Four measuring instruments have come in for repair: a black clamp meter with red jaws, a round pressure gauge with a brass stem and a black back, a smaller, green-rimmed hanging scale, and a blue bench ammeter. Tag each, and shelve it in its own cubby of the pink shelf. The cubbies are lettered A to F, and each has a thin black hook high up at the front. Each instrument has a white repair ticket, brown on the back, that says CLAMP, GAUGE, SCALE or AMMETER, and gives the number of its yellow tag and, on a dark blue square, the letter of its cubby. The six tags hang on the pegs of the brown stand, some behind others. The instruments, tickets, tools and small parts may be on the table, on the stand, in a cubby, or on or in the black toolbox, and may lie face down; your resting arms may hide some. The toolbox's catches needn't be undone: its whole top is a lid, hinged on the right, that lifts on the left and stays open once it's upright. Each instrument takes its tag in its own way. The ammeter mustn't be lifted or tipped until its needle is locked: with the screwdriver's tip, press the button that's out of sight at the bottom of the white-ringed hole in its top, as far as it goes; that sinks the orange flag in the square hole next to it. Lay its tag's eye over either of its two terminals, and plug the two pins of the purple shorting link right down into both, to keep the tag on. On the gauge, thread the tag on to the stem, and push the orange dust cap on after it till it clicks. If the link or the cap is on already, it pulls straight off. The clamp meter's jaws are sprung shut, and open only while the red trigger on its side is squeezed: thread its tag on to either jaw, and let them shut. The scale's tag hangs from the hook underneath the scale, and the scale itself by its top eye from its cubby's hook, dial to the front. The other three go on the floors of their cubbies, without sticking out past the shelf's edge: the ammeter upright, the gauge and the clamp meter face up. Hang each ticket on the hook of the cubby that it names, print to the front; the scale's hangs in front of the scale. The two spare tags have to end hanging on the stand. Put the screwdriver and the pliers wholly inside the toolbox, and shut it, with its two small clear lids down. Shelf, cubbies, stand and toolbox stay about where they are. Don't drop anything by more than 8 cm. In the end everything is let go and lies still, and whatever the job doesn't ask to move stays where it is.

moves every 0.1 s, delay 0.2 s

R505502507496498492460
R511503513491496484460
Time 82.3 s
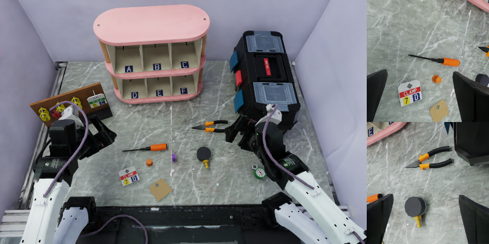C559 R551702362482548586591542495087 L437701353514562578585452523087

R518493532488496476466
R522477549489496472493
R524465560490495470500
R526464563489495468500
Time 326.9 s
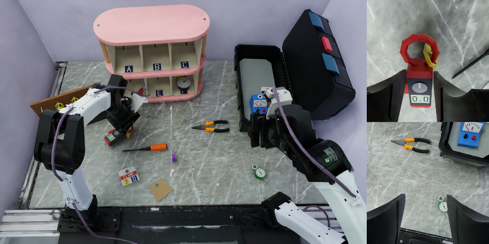C559 R559673348483559579598499522054 L445731378516597516567501426034

L491515502
L493515500
L493516498496500500490
L493518496495500500490
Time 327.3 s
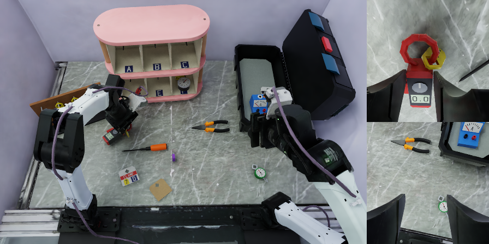C559 R559673348483559579598499522054 L443732380517597519567503426034

L493518495495500500490
L495517493494500500490
L497515491494501500490
L498509494496501500490
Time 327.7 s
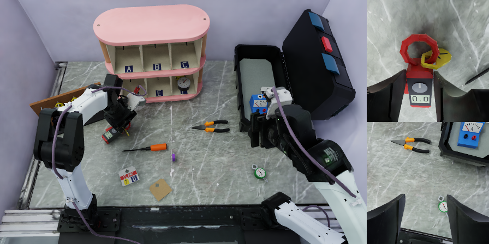C559 R559673348483559579598499522054 L442734380516597518567502426034

L498506495497500500490
L498506495497500500490
L498506496497500500490
L498505497
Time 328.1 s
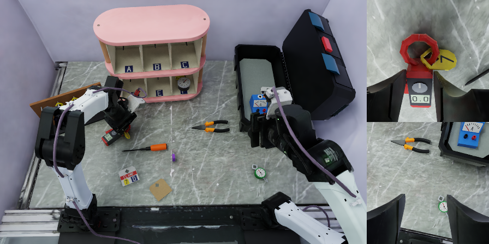C559 R559673348483559579598499522054 L442735380516597516567502426034

L499503497
L499502497
L499502497
L499502497498500499518
L499502497498500499518
L499502497498500499517
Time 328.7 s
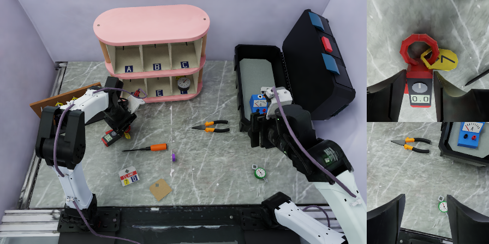C559 R559673348483559579598499522054 L441736380516597516567501426034

L500502498
hold
hold
hold
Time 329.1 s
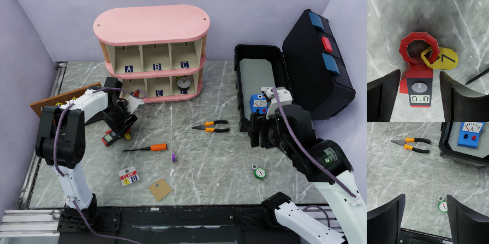C559 R559673348483559579598499522054 L441737379516598514567499426051

L504486504503502497500
L507474508505504494500
L504460500512505489500
L499447493520505484500
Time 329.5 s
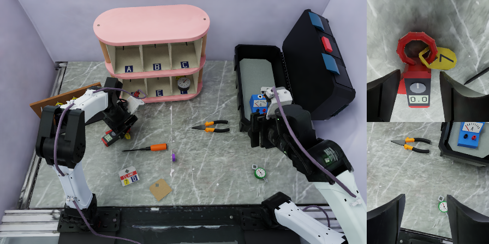C559 R559673348483559579598499522054 L442737378518598512566497425051

L494445483528504478500
L493450480533503473500
L495463486534503470500
L498472492535504469500
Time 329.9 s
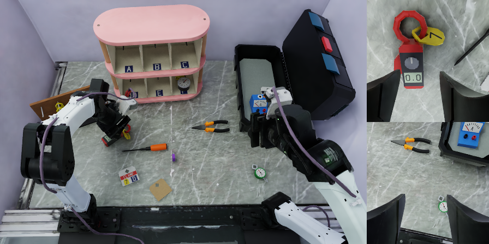C559 R559673348483559579598499522054 L437724369537587531566499425051

L500477499534504468500
L501477503535504468500
L502476509533505473500
L504476511530507478500
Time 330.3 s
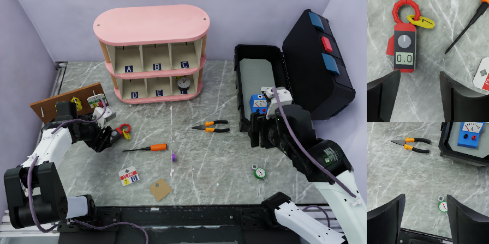C559 R559673348483559579598499522054 L434723363556567550570496428051

L503479512527506484500
L500484510524505486500
L499489508519504490500
L499489509516504492500
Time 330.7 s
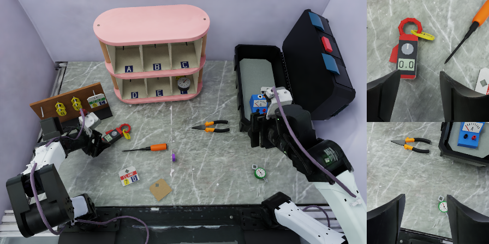C559 R559673348483559579598499522054 L433722363567542562569496428051

L500486510515504495500
L500487509514503496500
L499490507512502495500
L499492505510502495500
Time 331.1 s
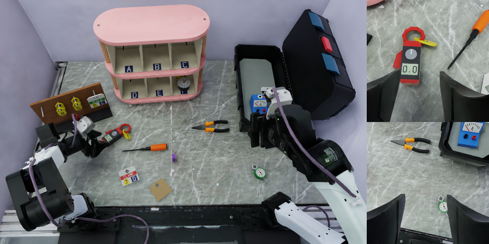C559 R559673348483559579598499522054 L432721365570533564568499427051

L498495505508501495500
L498496504507501495500
L499496504507501495500
L499495505506501496500
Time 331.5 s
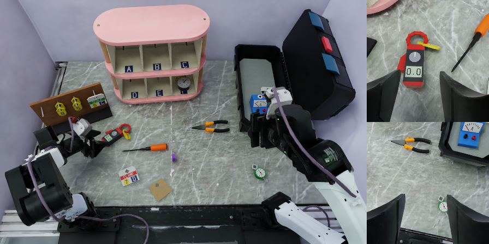C559 R559673348483559579598499522054 L431722365571526566568500427051

L499493506507501497500
L499492506506501497500
L499493505506501496500
L499494505505501496500
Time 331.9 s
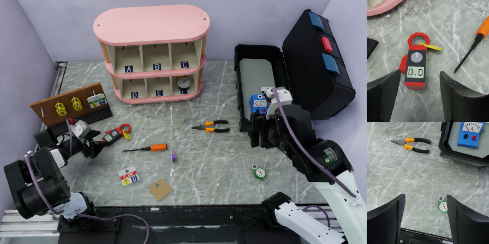C559 R559673348483559579598499522054 L430722366571522567568500427051

L500495504505501496500
L500495504505501497500
L499495504505501497500
L499494504505501497500
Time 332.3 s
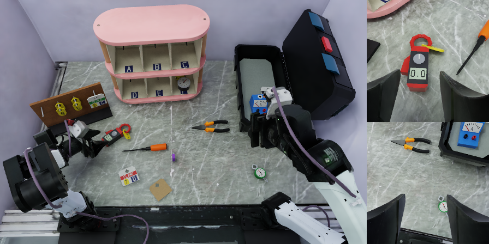C559 R559673348483559579598499522054 L430723367572519567568500427051

L499495504505501497500
L499495503505501497500
L499495504505501497500
L498494504505501497500
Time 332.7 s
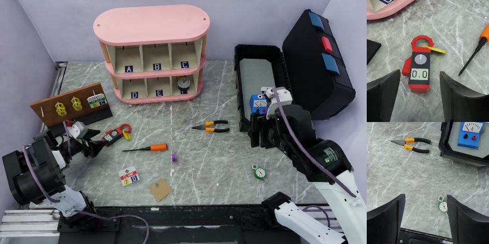C559 R559673348483559579598499522054 L430724368572516568569499427051

L500497503504501497500
L500499501503501497500
L501498500502501497500
L501495501502501498500
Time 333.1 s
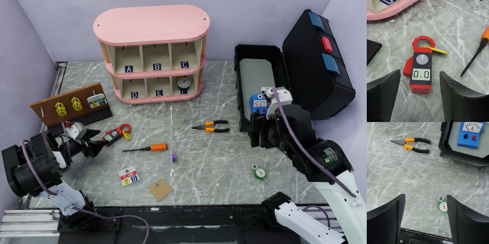C559 R559673348483559579598499522054 L429725368572513568569498427051

L500493501503501499500
L501494501503501500500
L501495500
L501496500
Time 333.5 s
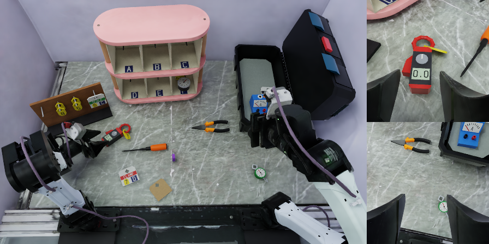C559 R559673348483559579598499522054 L429725369572512568569498427051

L501496500
L500497500
hold
hold
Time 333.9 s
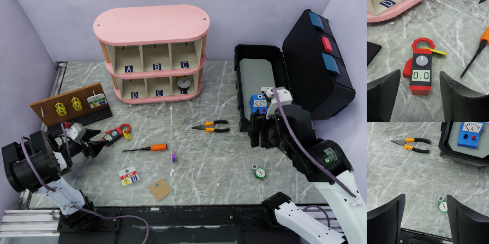C559 R559673348483559579598499522054 L430724369573511568568498427051

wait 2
L499501501
L499502502502500501500
L499504502
L500506502
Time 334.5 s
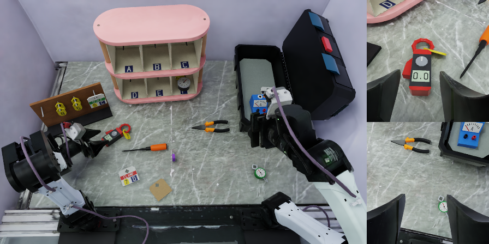C559 R559673348483559579598499522054 L429724369573510568568499427051

L500506501
L501506501
L500505502502500501500
L500505503502500502500
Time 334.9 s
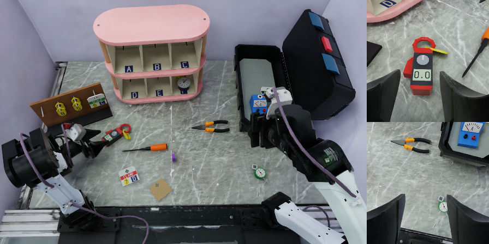C559 R559673348483559579598499522054 L429726369573510568568500427051

L500507503
L501509502501500501500
L502512502
L502513501
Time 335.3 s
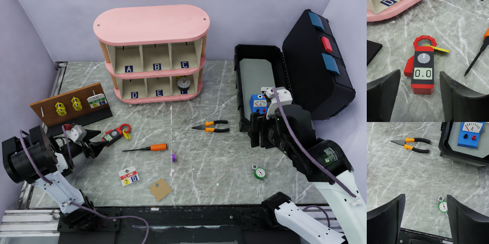C559 R559673348483559579598499522054 L429727369573509568568501427051

L502510502500501501500
L501508502
L501508502
L501509502
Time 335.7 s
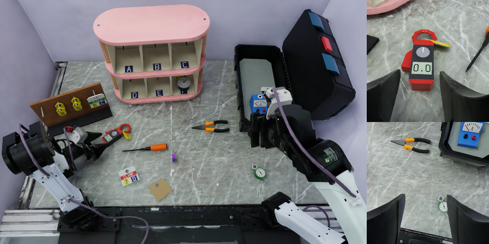C559 R559673348483559579598499522054 L429731369573510568568499427051

L501510502501501501500
L501509502501501501500
L501508502
L501504502
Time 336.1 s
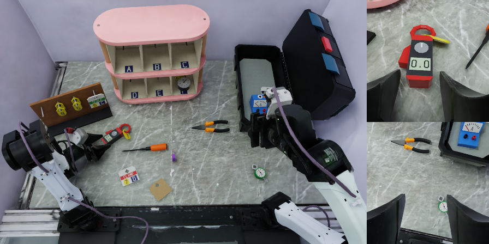C559 R559673348483559579598499522054 L430734368573510568568496427051

L501501503
L501500503
L501500503
L502501502
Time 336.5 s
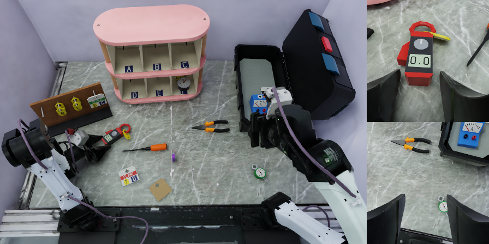C559 R559673348483559579598499522054 L430735368573510568568497427051

L501501502
L500501502
L500500502
L500499502
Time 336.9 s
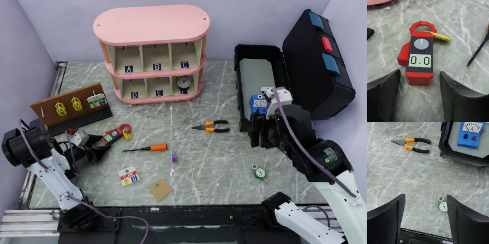C559 R559673348483559579598499522054 L430735368573510568568497427051

hold
hold
hold
hold
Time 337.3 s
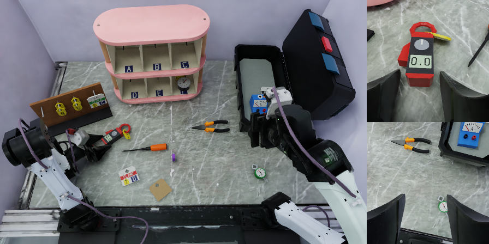C559 R559673348483559579598499522054 L430735369573510567568498427051

L500500500499499500460
L500500500499499500460
L500500500499499500460
L499500500499499500466
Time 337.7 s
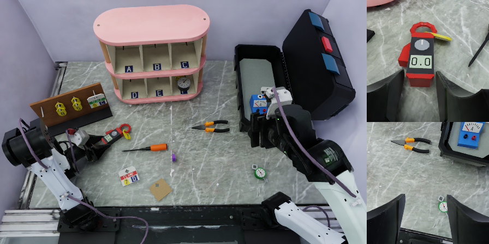C559 R559673348483559579598499522054 L430735369573510567568499426034

L499500500499499500466
L499500500499499500466
L501495498497499498490
L502489496494499497490
L502481496492499496490
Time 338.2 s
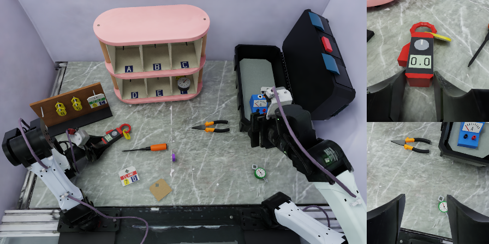C559 R559673348483559579598499522054 L430735369573510567568498426034

L501477497491498495490
L499476498493495496490
L497476499494491498490
L505471484493484497490
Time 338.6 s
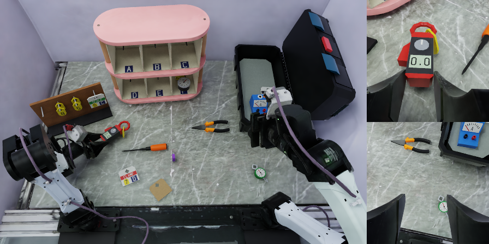C559 R559673348483559579598499522054 L430727369573511568569496427034

L515466468493478495490
L525466463494470495490
L527469470495464495490
L521471488500461494490
